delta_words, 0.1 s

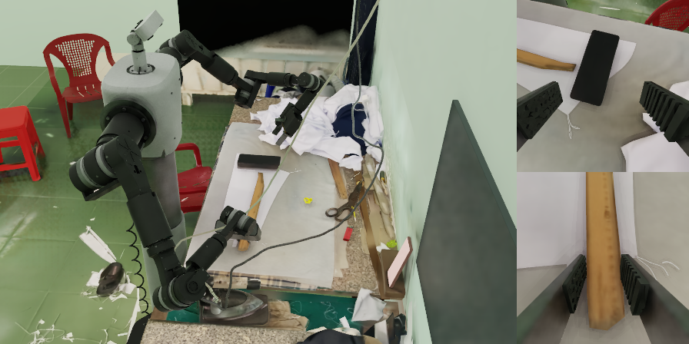R -50 1276 1444, 17 83 54, 98 -6 -21, 34. L 81 1167 1968, -55 83 -8, -14 0 99, 80. Camera 1297, 0 56 83, 100 0 0

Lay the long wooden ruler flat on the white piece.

R left 1 down 1 away 1 tipaway 0 close 34 L right 0 tipaway 0
